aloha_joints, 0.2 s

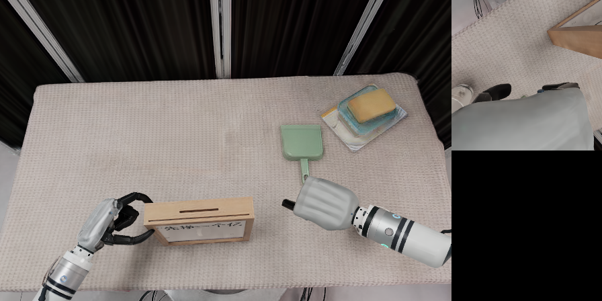R joints 58 -57 -13 -98 -102 54 -19, 366 -159 170, 7 12 -99, 47 87 14, 46, tips 8 90 126, 0 130 146, -7 86 89, -22 89 75, -39 89 66. L joints -30 -80 8 -96 84 79 -35, 343 167 185, 5 -95 -29, 100 6 -3, 43, tips -30 92 123, -21 128 146, -5 80 81, 14 85 86, 29 89 67. Camera 212 4 871, 39 1 -92, 0 -100 -1
[-0.526, -1.393, 0.142, -1.679, 1.464, 1.383, -0.613, 0.41, -0.030, 0.092, 0.123, -0.021, 0.128, 0.146, -0.005, 0.080, 0.081, 0.014, 0.085, 0.086, 0.029, 0.089, 0.067, 1.013, -0.996, -0.231, -1.715, -1.784, 0.936, -0.323, 0.44, 0.008, 0.090, 0.126, 0.000, 0.130, 0.146, -0.007, 0.086, 0.089, -0.022, 0.089, 0.075, -0.039, 0.089, 0.066]

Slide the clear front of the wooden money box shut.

[-0.469, -1.455, 0.158, -1.638, 1.528, 1.459, -0.580, 0.75, -0.030, 0.091, 0.124, -0.021, 0.128, 0.146, -0.005, 0.080, 0.081, 0.014, 0.085, 0.086, 0.029, 0.089, 0.067, 1.013, -0.996, -0.231, -1.715, -1.784, 0.936, -0.323, 0.50, 0.008, 0.090, 0.126, -0.001, 0.129, 0.146, -0.007, 0.086, 0.089, -0.022, 0.089, 0.075, -0.039, 0.089, 0.066]
